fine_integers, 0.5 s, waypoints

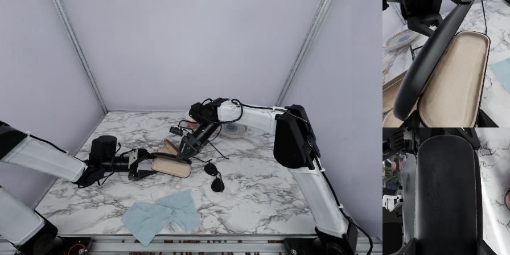R 254 31 134, -52 66 -54, 58 -18 -79, 60. L 257 142 83, 22 -92 -32, -95 -14 -28, 61. Camera -94 0 571, 77 -1 -64, 0 -100 1
25372,3077,13406,-18727,-10485,1885,6005,25696,14201,8333,14903,-15769,13510,6057

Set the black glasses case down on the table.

25121,3001,14060,-18380,-9954,2274,5372,26002,13977,8877,14445,-16162,14259,5038
